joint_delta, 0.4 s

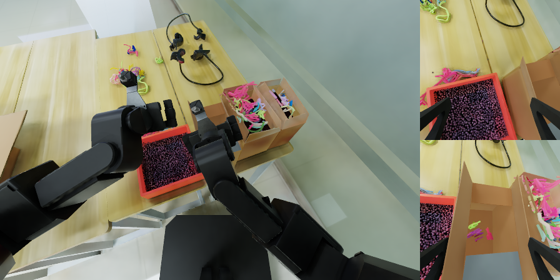R joints -7 -1 50 -108 28 -24 77, 479 22 223, 78 2 -62, 26 -92 29, 100. L joints 23 -36 -51 127 27 68 -67, 505 179 258, 69 -10 -71, 7 -98 20, 99. Torso joints 25. Base. Camera 219 26 623, 49 0 -87, 0 -100 0

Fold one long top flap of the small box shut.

R500527469470452521489500 L498501501502498500499501 B500500500
